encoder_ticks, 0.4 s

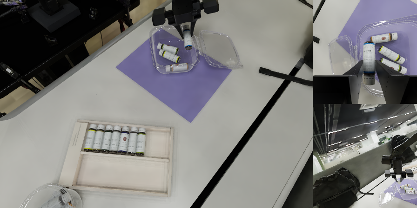R joints 25 133 112 -49 11 73, 491 198 109, 37 -3 -93, -71 -65 -27, 19. Camera 730 -216 544, -30 33 -89, 74 67 0
2336,3557,3318,1485,2168,2881,19

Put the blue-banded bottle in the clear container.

2332,3562,3267,1550,2155,2890,0
